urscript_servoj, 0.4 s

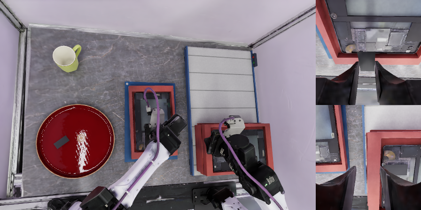R joints 24 73 73 -59 14 21, 270 -209 203, 56 0 -83, 1 -100 0, 39. L joints -47 121 103 -71 -3 -51, 253 3 80, 4 1 -100, 6 -100 -1, 25. Camera 307 171 900, 13 -23 -96, -1 -97 23
servoj([0.4217, 1.2712, 1.2681, -1.0225, 0.2427, 0.3631]) # right
rq_move(136) # right
servoj([-0.8233, 2.1135, 1.8059, -1.2418, -0.0475, -0.8865]) # left
rq_move(180) # left

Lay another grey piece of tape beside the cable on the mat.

rq_move(134) # right
servoj([-0.8194, 2.1546, 1.6966, -1.1130, -0.0413, -0.8653]) # left
rq_move(200) # left
